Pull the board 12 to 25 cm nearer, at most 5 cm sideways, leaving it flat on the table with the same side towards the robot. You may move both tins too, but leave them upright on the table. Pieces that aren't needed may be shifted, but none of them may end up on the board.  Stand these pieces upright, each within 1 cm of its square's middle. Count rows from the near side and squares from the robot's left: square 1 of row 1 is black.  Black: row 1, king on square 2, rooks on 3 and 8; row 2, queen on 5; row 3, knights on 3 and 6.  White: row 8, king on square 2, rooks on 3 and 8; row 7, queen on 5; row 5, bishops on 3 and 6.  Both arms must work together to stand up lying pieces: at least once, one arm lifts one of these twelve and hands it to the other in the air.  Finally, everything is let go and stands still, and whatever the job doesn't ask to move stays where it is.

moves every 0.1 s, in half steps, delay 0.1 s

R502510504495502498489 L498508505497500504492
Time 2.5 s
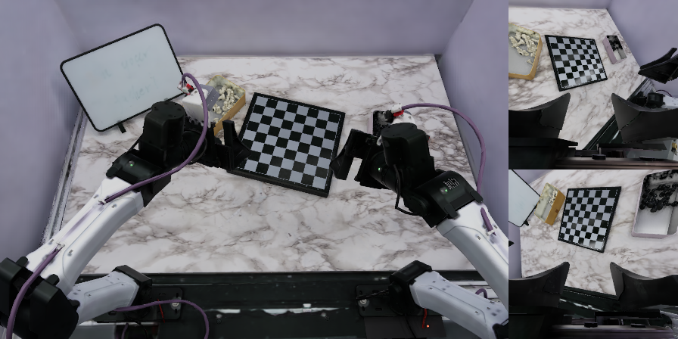C561 R556687355476562574594535501088 L491680364567542561574458448089

R503518510491502496489 L497516511495498507492
R507544521477506492462 L493538526484498517473
R510562531468508487469 L489552540480496526477
R512574539460510485460 L485556553477496533460
R509568543461510487465 L482552555479496536474
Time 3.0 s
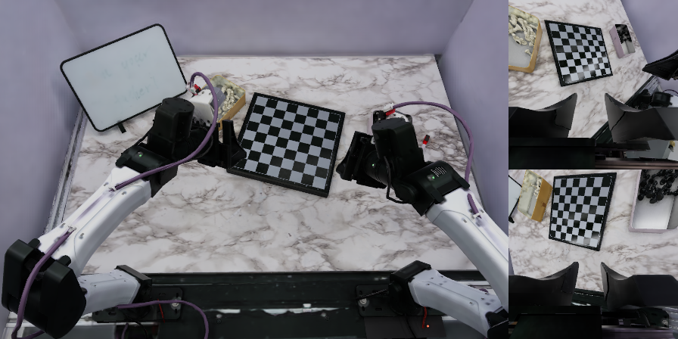C561 R557696357482573565595529493045 L491688367562554556578459454056

R504534534477508492472 L483530541487498527483
R505526536480508492475 L482532539486498530474
R506532537476508493486 L480538543483496532475
R508526536478508493493 L484526542487498527483
R510544536472510490500 L481540544484496529489
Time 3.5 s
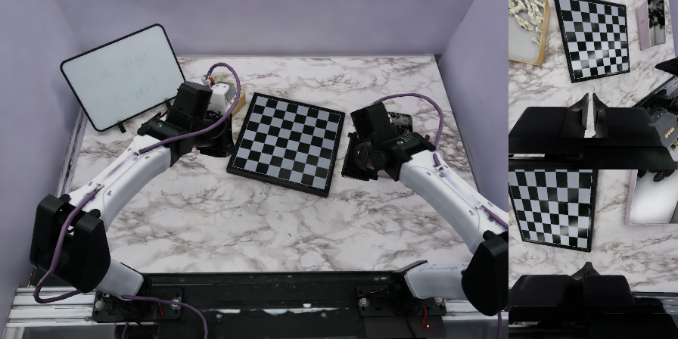C561 R558710363492588547597518483000 L489699375549572548586468461010

R510548531469508489500 L476546540480496531490
R506530533477508492500 L481528537486498525500
R510542536474510489500 L480538540484498529500
R514546531468510487500 L475544538478498532500
R511534530476510488500 L480530535485498526500
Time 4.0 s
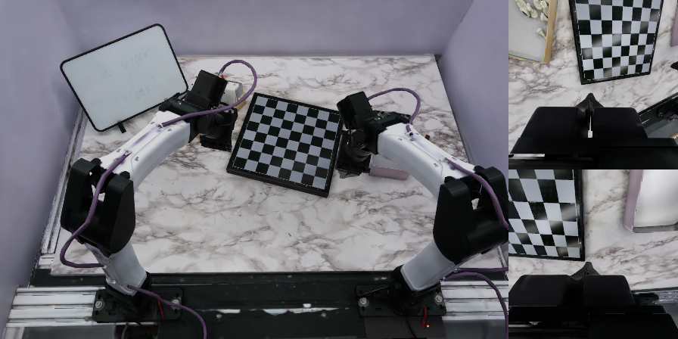C561 R560721368501596529597506477000 L487709382535585539591478466000

R511520517485508492500 L479538536481498528500
R509496500494506497500 L475538525481498528500
R508480502 L478530532483498527500
R506480506 L479522520488498520500
R506480506 L477518512488498520500
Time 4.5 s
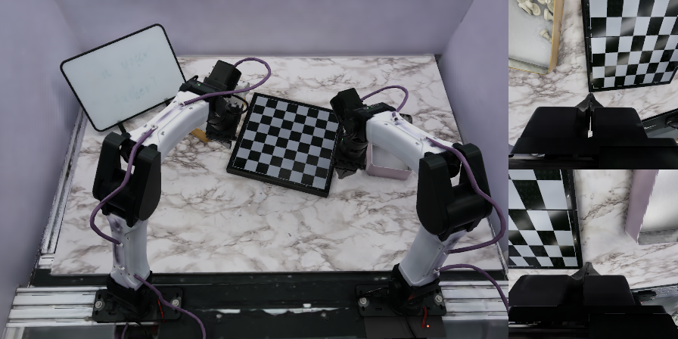C561 R560727371505598519597500475000 L486719389520594527595489470000

R506478506 L479510511489498517500
R504480507 L485506519491500516500
R503484505 L486510516491500514500
R504490503 L482510509490500515500
R503494501 L481508508491500514500
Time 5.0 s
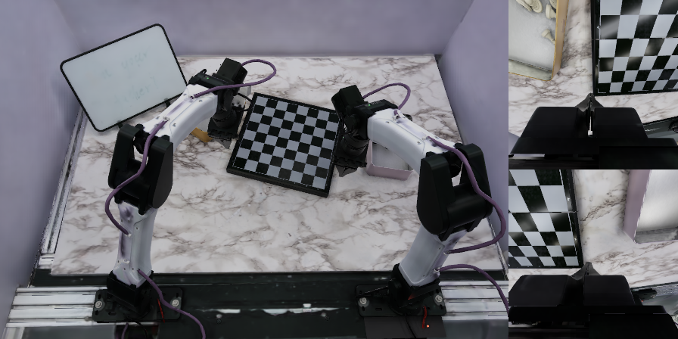C561 R561726371505598519596501473000 L485722392513597522596494471000

R503494501 L483504511493500513500
R503496501 L485506510492500511500
L486502508494500510500
L487498505495500507500
L487494500497500506500
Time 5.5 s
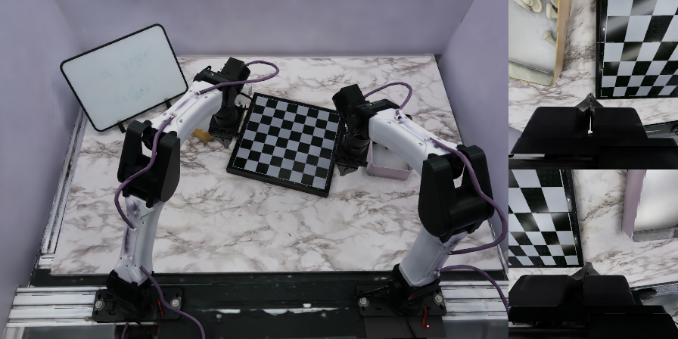C561 R561725371505598520596501472000 L484725393508598519596497472000

L490490503
L491490505
L491490505
L493492504
L493496499
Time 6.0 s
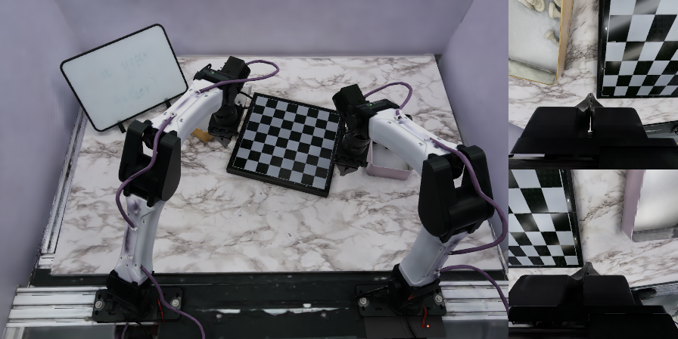C561 R561724371505598520596501472000 L483724393507598518596499472000

L496500497
hold
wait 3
R500516500 L501514502
R500528500 L501526502
R500540500 L501540502
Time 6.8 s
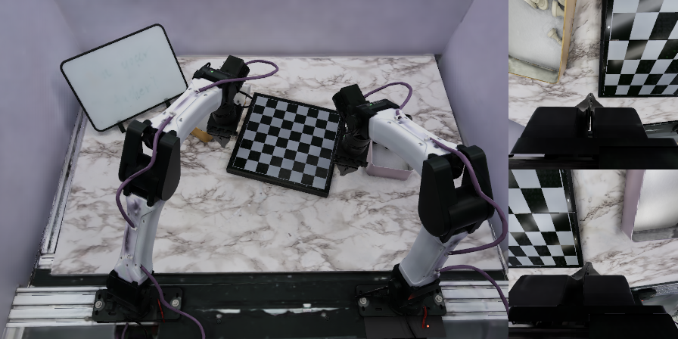C561 R561725372505598521596501472000 L483724393506598517596499472000

R499548498 L500548500
R500548500 L499550498
R499540503 L500538500
R499540503 L500530500
R500540500 L500528500
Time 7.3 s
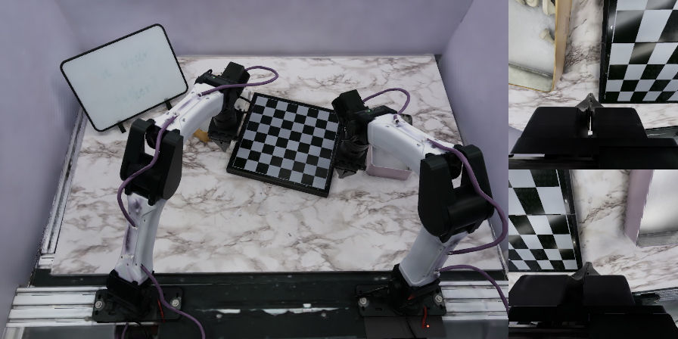C561 R561729372504597522596502472000 L483730394506598517596499472000

R501544497495498498500 L499530498
R502544495494498497500 L498530496
R502542495494498497500 L499530498
R502542495495500498500 L498532496
R502536495495500498500 L498526496
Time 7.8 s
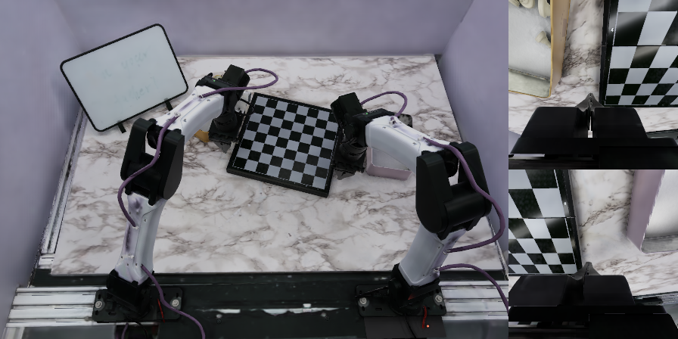C561 R561732372504597522596502472000 L483732394506598518596499472000

R502532495495498498500 L497522495
R502528495495498498500 L497516495
R501526493495498498500 L497516495
R502526492494498497500 L497516495
R502526492492500498500 L496514493
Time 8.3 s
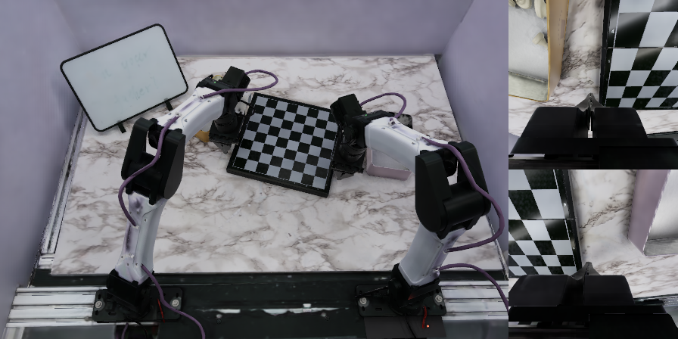C561 R561733373504597523596502472000 L483734394506598518596499472000

R502524492494500497500 L497512495
R502516495 L499506498
R501504497
hold
hold
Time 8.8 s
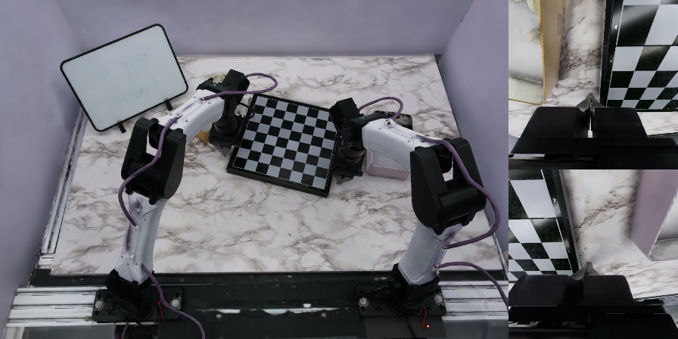C561 R561736371506598520596500472000 L483735394506598518596499472000

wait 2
R492498502 L505500497
R487498505 L511500494
R483498507 L519500492
R475498509 L523500492
R466494518504500507500 L531498490499500494500
R459488526508500514500 L544498488499502489500
R446478540514500522500 L560496484497504481500
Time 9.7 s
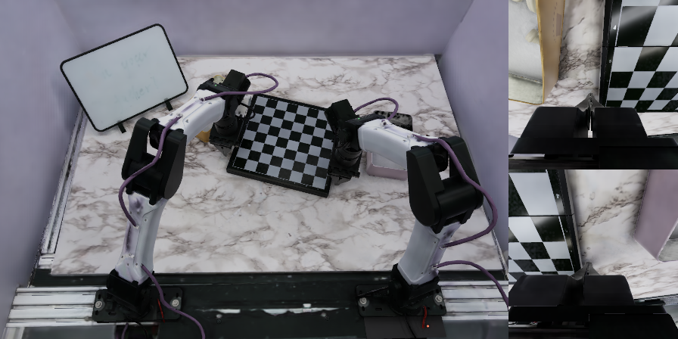C561 R559737371506598520596499473000 L484735393506598518596499472000

R432474547516500530500 L572492482496506475500
R417466553520498537500 L584490476493506470500
R404462558523498542500 L596486472490508464500
R406466541517496541500 L591488454486506465500
R407470522513494541500 L586492436482506466500
R409468508513494541500 L585492421482504466500
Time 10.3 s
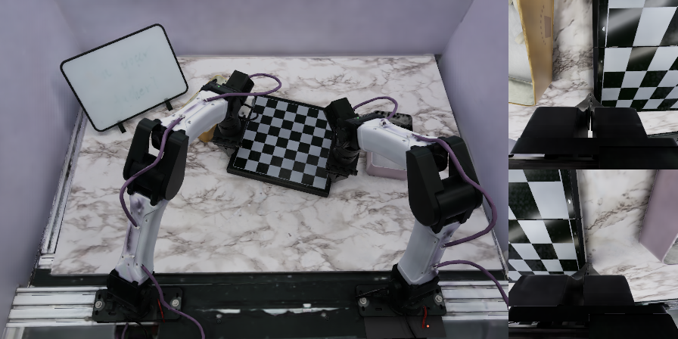C561 R558737373504598522596502473000 L486736393508598518596498472000

R409470494513492541500 L584490406482502466500
R411470473513490541500 L584484390484500466500
R412468458512488539500 L586480380487500466500
R414468453512488539500 L585478375488500468500
R415466455513488538500 L586478380489500467500
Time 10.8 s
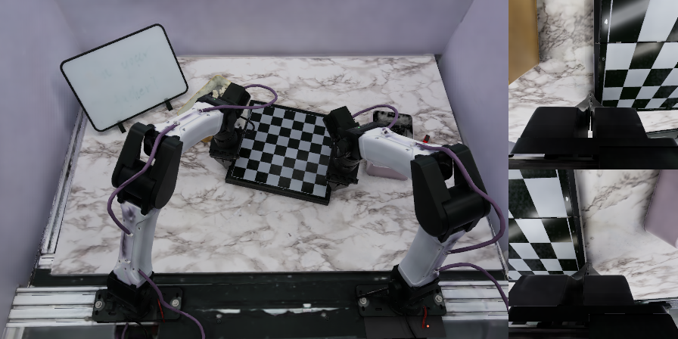C561 R557737364501598521597504476000 L484737380507598516597497475000

R500500500500500500500 L500500500500500500500
R500500500500500500500 L500500500
R496500514 L503502523
R489494508 L508496516
R491494509 L509496522
